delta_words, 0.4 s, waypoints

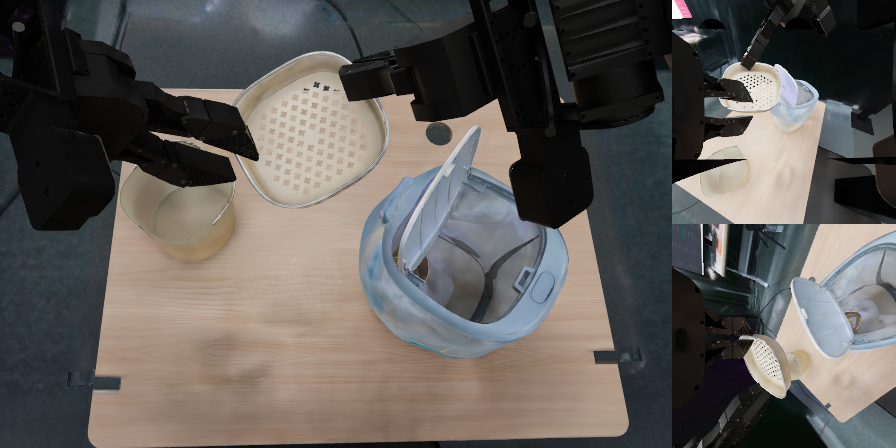R 44 429 307, -42 78 46, -82 -11 -57, 7. L -73 456 233, 62 77 15, -69 62 -36, 28. Camera 838, 5 94 34, 100 -5 0

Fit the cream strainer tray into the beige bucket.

R near 1 tipaway 0 close 7 L right 7 down 9 tipaway 0 close 1
